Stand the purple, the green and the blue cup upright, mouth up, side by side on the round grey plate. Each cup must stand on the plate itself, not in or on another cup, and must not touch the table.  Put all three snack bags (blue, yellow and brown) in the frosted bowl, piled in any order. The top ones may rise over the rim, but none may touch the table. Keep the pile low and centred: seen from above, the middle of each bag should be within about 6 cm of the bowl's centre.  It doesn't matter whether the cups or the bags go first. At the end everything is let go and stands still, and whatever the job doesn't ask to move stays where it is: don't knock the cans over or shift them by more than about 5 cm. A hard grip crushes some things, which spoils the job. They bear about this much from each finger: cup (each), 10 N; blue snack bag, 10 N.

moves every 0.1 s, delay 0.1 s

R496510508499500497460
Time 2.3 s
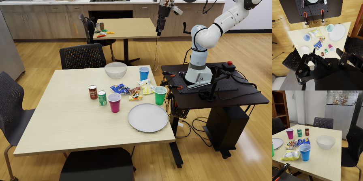C537 R538605533479598494501494400087e671548553

R492519516498500494460
R488529524498500491460
R484534530498499490460
R481536533498499490469
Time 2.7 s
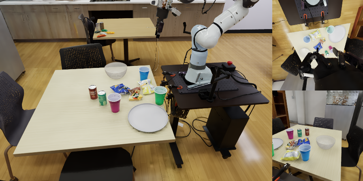C537 R537611537486599492500491400053e666545553

R480536534498499490479
R480535534499499490490
R479533534499499490500
R478532534499499490500
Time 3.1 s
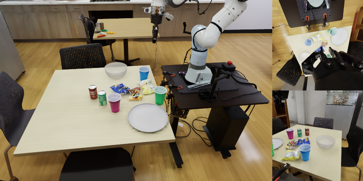C537 R534621544495599489499489401032e656539553

R478531535499499489500
R478532536499499489500
R477533536499499489500
R477534536499499489500
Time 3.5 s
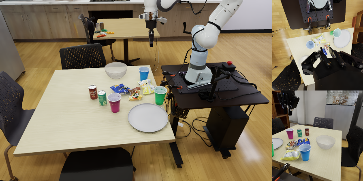C537 R531632552506599486498486401033e642533553

R477534535499499489500
R477534535498500489500
R477535534498500490500
R477535532497500490500
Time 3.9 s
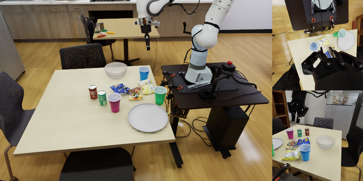C537 R527643563518597485496485401033e622529553

R477536531497500490500
R477536530496501489500
R478536530496501489500
R479537529496501489500
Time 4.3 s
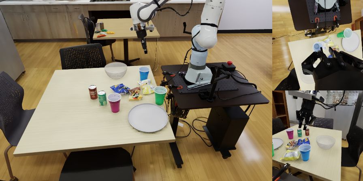C537 R522655571527595482494483402033e603530553

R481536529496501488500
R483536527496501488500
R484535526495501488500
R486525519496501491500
